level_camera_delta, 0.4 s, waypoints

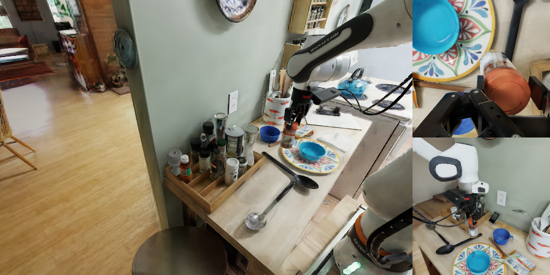R 367 450 739, -2 100 -2, -82 -3 -58, 56. Camera 644, 0 57 82, 100 0 0

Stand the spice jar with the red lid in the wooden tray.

R382492377502490497460
